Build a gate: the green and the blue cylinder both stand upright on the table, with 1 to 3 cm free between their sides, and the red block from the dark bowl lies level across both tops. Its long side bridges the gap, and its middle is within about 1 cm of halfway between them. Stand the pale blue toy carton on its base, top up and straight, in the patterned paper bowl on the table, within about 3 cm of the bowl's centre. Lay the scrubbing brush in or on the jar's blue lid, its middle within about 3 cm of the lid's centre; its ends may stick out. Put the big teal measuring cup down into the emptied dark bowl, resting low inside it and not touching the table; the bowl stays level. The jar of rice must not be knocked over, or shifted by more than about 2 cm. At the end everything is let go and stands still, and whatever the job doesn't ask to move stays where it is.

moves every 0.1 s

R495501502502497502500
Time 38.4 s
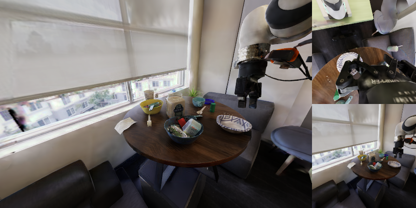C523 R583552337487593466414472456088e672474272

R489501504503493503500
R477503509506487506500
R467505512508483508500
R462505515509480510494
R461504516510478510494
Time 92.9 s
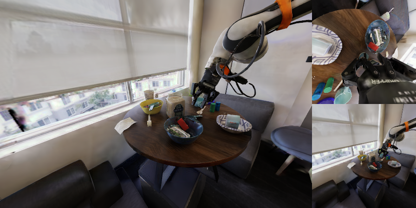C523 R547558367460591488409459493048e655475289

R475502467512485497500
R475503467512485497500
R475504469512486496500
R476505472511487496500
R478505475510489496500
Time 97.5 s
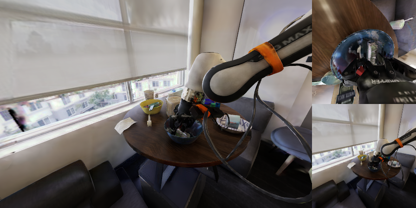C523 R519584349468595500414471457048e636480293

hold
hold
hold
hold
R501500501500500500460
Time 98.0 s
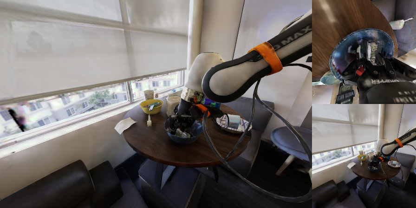C523 R519584349468595499415471457047e636480293

R501500501500500500460
R501500501500500500460
R501500500500500500466
R500499500500500500471
R501499500500500500471
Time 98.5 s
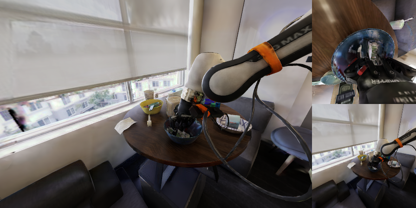C523 R519584349468595499415471457030e636480293

R500494499500500500471
R500489499
R499474497
R499461495
R501450494
R505444493
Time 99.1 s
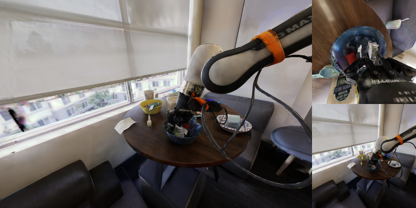C523 R516575349466594499416469456030e637480292

R508457494499501497490
R510474495499502497490
R510489497500502496490
R510498498500502496490
R510499498500502496490
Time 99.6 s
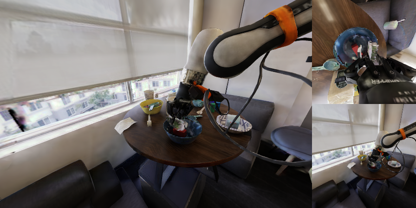C523 R516567348466594499416469456030e640478291

R509499498500502496490
R508498498500502497490
R505496498
R503496498
R502496499
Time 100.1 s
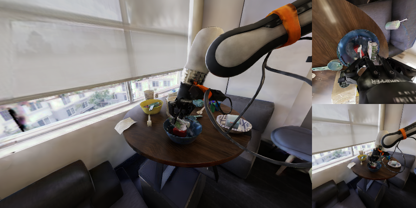C523 R518567348469595499414471457030e641478291

R501498499
hold
hold
R500502500
R500502500
R500502500
R500502500
R500502500
R500502500
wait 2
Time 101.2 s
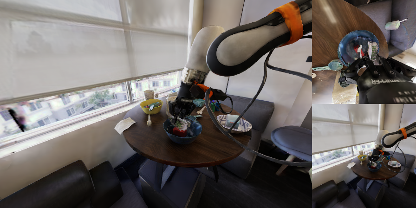C523 R519566348469595499414471457030e642478290

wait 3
R505490505501498500490
R512481510501496500490
R526466521502493499490
R539454529503490498490
R544456534503488498490
R545464534503487498490
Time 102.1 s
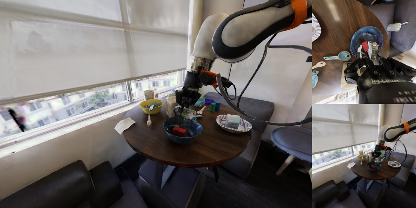C523 R529556356470595499417474450030e646477290

R542475532503487498490
R529486522503490498490
R527491522503490498490
R528493523503489498490
R533493528503489498490
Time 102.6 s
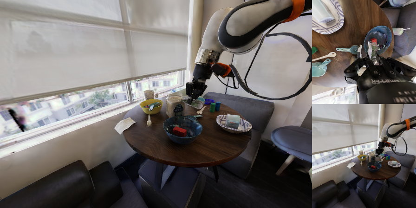C523 R541552366472596500423478440030e651476290

R528492524502491498490
R529492526502491498490
R529492527502490498490
R531493532502489498490
R525493526502492499490
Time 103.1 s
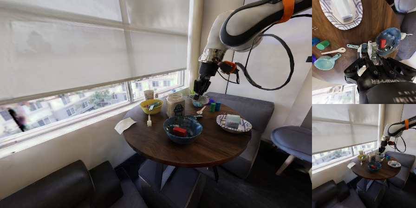C523 R552551376475597500429481432030e653475291

R525494529502491499490
R525496530502490499490
R528497534503489498490
R521497529502491499490
R521499532502491498490
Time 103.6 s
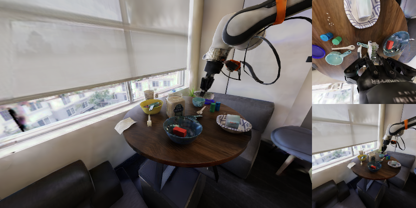C523 R563550387476597501435485425030e654476292

R521500535502490498490
R523501540502489498490
R518501534502491498490
R518502535502490498490
R518502536502490498490
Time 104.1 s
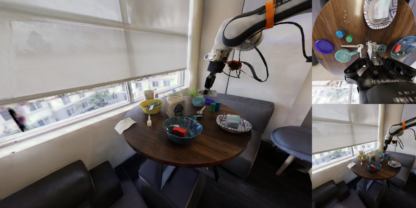C523 R572552398478598502443489419030e652477296

R521502541502489498490
R516501535501491499490
R517502537501491499490
R517502538501490500490
R519502541502489500490
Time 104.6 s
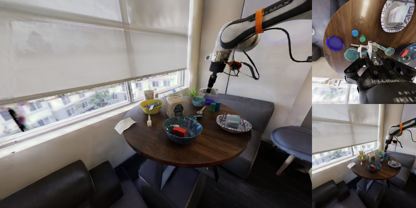C523 R581553409481598503451493413030e650478301

R514501534501491500490
R514503536501491500490
R514504538501490500490
R517505543502488500490
R513504536501490500490
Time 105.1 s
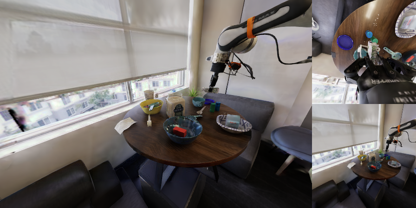C523 R590555421483598504460497408030e647481307

R514508537501492500490
R514510539501493501490
R516512543501493501490
R512510536500494501490
R511515537500494501490
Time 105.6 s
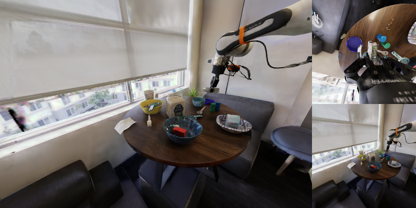C523 R598560433484599505466499406030e645485315

R509519537500494501490
R510523540501494501490
R509530537501495501490
R505533532501495502490
R500528526501496502490
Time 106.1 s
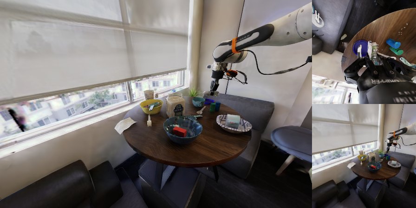C523 R603569441486599503470499405030e643491323

R496524521502497503490
R493520517502498503490
R492517514502498503490
R492514513502499504490
R493512512502499504490
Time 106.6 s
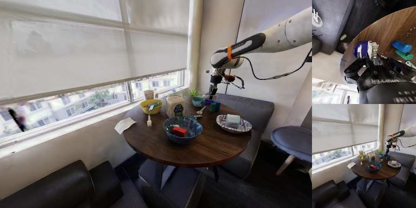C523 R603578444486599502472498404030e641494326

R494511511502499504490
R495510510502499504490
R495510509502499504490
R495511509502499504490
R495510508502499504490
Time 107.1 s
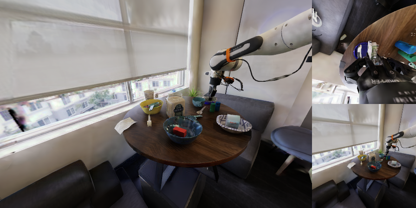C523 R603581444486599502471498404030e641495327

R495507508502499504490
R495504508502499504490
R495504507502499504490
R495504507502499503490
R495504507502498503490
R496504506502499503490
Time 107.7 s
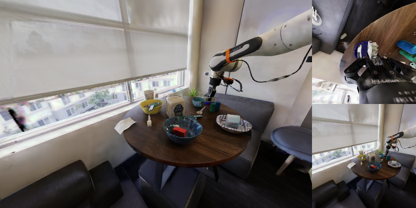C523 R602582445484599504472499404030e641495328

R498504504
R500503502
R500503500
R500503500
R501503500
R501503499
R501502499
R501502499
R501502499
R501502499
R501502499
R501502499
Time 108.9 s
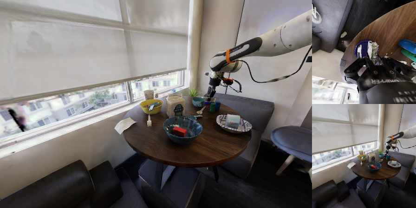C523 R602582446482598505472500404030e641496328

R500501500500500499514
R500499500499500499514
R500499500499500499514
R499497501500500500506
R500485501
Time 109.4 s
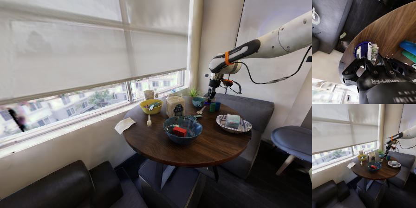C523 R602585446483599504472499404043e640496329

R500474502
R501464501
R503455499
R499443488499501499500
R495433477498502498500
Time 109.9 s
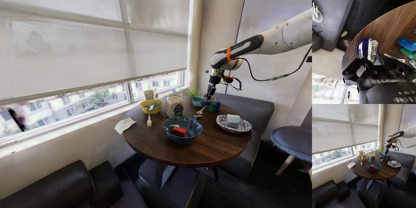C523 R601576447482598506473501404043e641495327

R487442466497504497506
R479455458497506496506
R475470452497507496505
R483482460497506496500
R484488459497507496500
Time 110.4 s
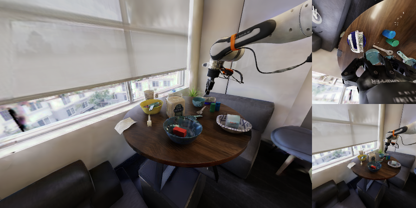C523 R592565437484599505470500405049e642490320

R485488458498507497500
R481487455498508497500
R486486463499506498500
R484486463500506497500
R483487462500507497500
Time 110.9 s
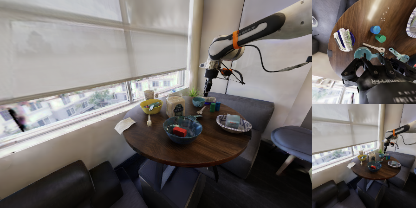C523 R584564425487599502465498406049e641486314

R479488459500508497500
R484489467501507498500
R483489466501507498505
R483489464501507497505
R480489460500508497500
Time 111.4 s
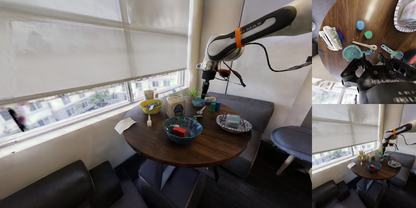C523 R575564415488599502460497408054e642483309

R485489468500506498500
R483489467501506498500
R483490466501507497500
R480490462501508497500
R485490469501507498500
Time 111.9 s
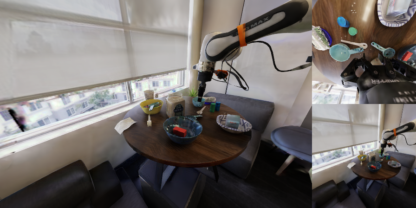C523 R566564403491600501455497411054e641482305

R484490468501507498500
R484490467501507497500
R480490463501507497500
R486490470501506497500
R485490469501507497500
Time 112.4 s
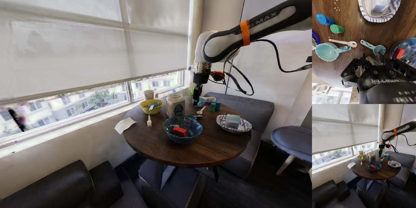C523 R555564390493600501451497413054e640481301

R484490468500507497500
R481490464500508497500
R487490471500507497500
R487491469500507496505
R486492468500507496505
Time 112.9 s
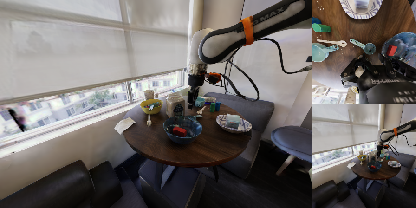C523 R546565381493600501447497415055e639481299

R482493464500508496500
R488492471500506496500
R486494471500506495500
R485496471500507495500
R481497469500507495500
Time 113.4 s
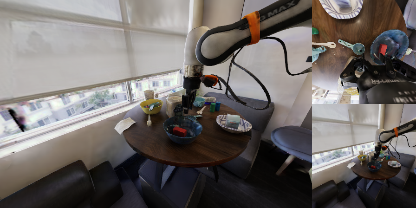C523 R537565368494600500442497418059e636481297

R485497476500506495500
R485497479500506495500
R486496483500506495500
R487495486501506495500
R488494487501506495500
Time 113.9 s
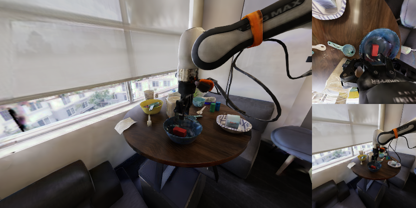C523 R531568360495600499440497420059e634482296

R490493489501505495500
R495492494501504495500
R496491496501504496500
R497491497501504496500
R497492496501504496500
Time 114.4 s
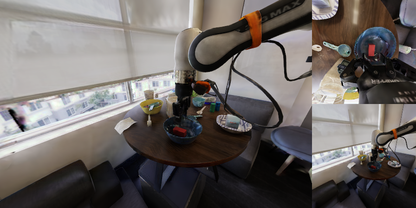C523 R527569357496600499438497422059e632483296

R496492494501504496500
R496492493501504496500
R497492495501504496500
R499491497501504496500
R501490500501504496500
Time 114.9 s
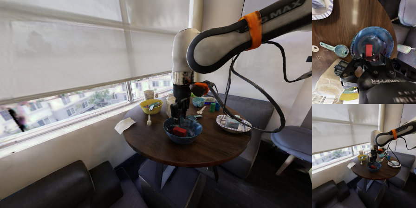C523 R525569354496600499437497422059e630483296

R502490501501503496500
R502490501501503496500
R503490501501503496500
R502491500501502497500
R501494500501502498500
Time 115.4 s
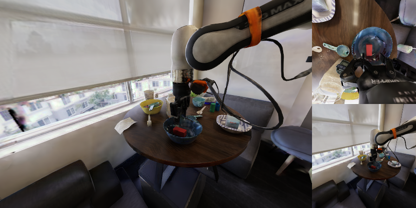C523 R525567355499600499436499424059e630484296

R501498500
hold
R501502501
R501501501
hold
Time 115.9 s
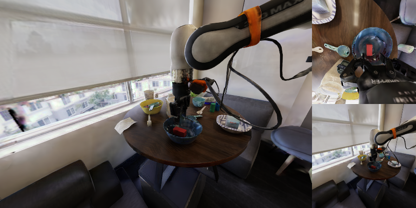C523 R525567355500600500434500424059e629484296

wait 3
R500511500500497500500
R499523500499495500500
R499533500500494500500
R498539500500495501500
R498537500500496502500
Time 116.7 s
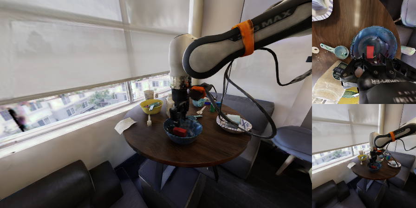C523 R525575355502600499436501423059e627485297

R498531500500497502500
R499526500500497502500
R499523500500497503500
R499521499500497503500
R499520499500498503500
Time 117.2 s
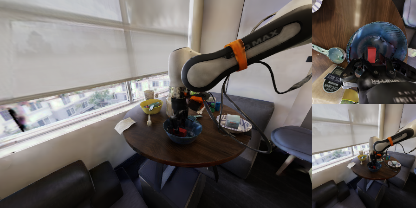C523 R525583355502600499437501422059e625487298

R499515499500498503500
R499510499500498503500
R499506499500498503500
R499503499500498503500
R499503499500498503460
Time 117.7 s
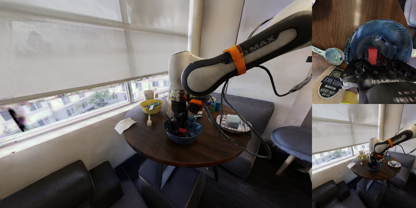C523 R525586355502600500438501422058e625487298

R500503498500498502460
R501502498500499502460
R502500497499500501460
R502498497499500501465
R502498498499500501471
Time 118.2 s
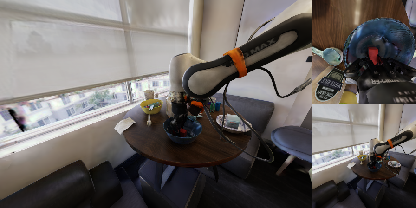C523 R524587355500600500439500421030e625487298

R502493499499500501471
R501487499499500500471
R501474500
R501463499
R501455499
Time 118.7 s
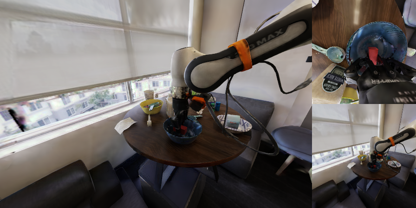C523 R524583355499600500439499421030e627485297

R501450499
R501463500
R501479500
R500492501
R500500501499501497490
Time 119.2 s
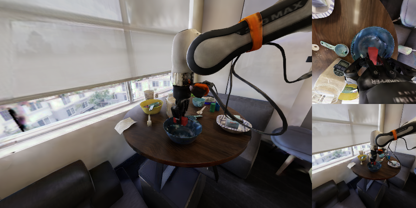C523 R525570354498600500439499421030e630483296

R500501501499501497490
R499501501499501497490
R498500502
R497500503
R496501503
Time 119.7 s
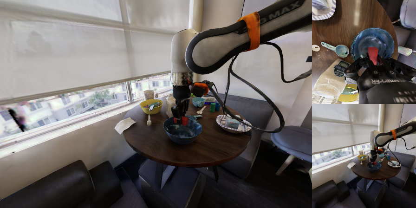C523 R525570354500600499439499421030e629484296

R497501502
R498501501
hold
hold
hold
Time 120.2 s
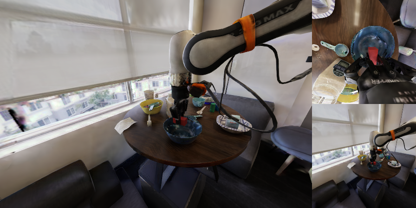C523 R524570355500600499438499421030e628485297

hold
R502499499
R502499500
R510491505501496500490
R518483509500493500490
R529476516500490500490
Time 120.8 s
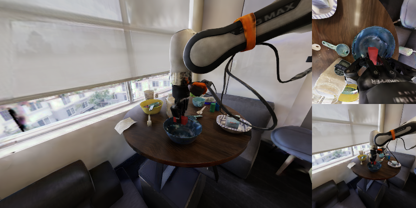C523 R526569356501600499440500420030e629484297

R536471521500488500490
R541470524500486500490
R532478517500489500490
R533485517500486500490
R535491519500482500490
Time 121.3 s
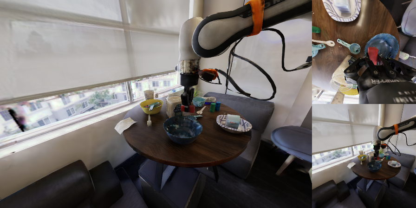C523 R536560364501600499449499414030e635482297

R536495519500481500490
R541497523500481500490
R544498525500481501490
R546498526500480501490
R536498518500484501490
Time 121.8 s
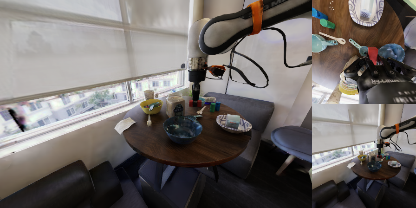C523 R549558375501600499469499405030e639480298

R535498517500484501490
R535499517500483501490
R540499521500481501490
R534499517500485501490
R536499519500484501490
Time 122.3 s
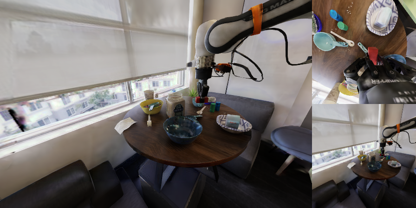C523 R560557383502600499485499401030e643479298

R536498519500483501490
R540498522500481501490
R532499516500485501490
R534500517500484501490
R535500519500481500490
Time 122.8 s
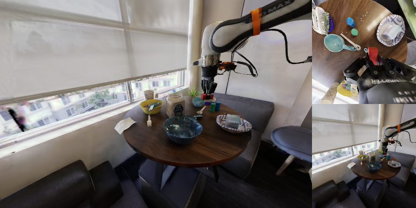C523 R572557392502600499503499400030e646479300

R535500519500481500490
R538501523500482501490
R539503526500484501490
R539504527500485501490
R538507528500485501490
